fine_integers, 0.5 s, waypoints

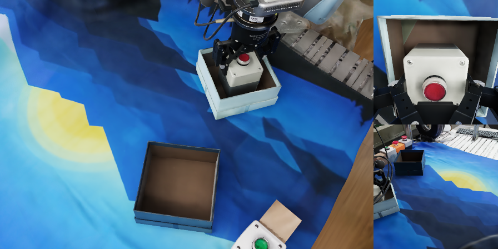R 265 108 67, 1 -1 -100, 83 -56 1, 76. Camera 780 327 755, -40 -28 -87, -62 79 3
26480,10757,6728,27682,14667,66,7630

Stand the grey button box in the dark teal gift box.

28110,11112,16985,27680,14665,77,3604
